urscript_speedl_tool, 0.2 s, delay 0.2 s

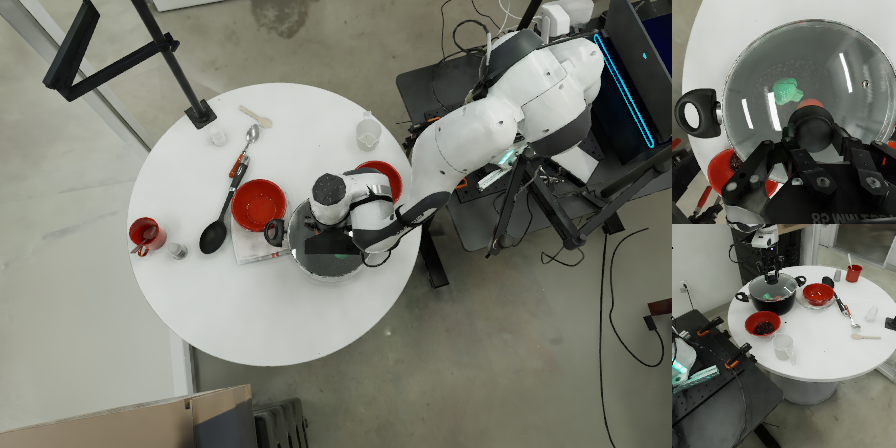R -18 1274 346, 0 100 0, -100 0 3, 47. Camera 1430, 0 96 27, 100 0 0

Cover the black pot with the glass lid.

speedl(in_tool([-0.002, 0.000, 0.020, 0.00, -0.05, -0.04]), a=5)
rq_move(237)
